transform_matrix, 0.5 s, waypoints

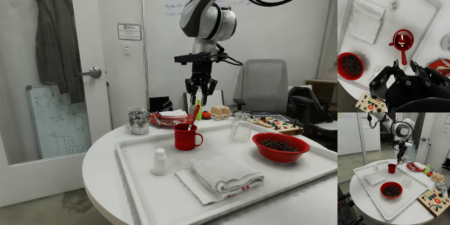R 694 67 166, -7 15 -99, 95 32 -2, 40. Camera 128 500 311, 85 -46 -25, -47 -88 -1
matrix: -0.316 0.946 -0.075 0.694 0.934 0.324 0.150 0.067 0.166 -0.022 -0.986 0.166; gripper: 0.040

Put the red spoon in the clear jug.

matrix: -0.315 0.948 -0.050 0.697 0.934 0.319 0.163 0.071 0.171 0.005 -0.985 0.144
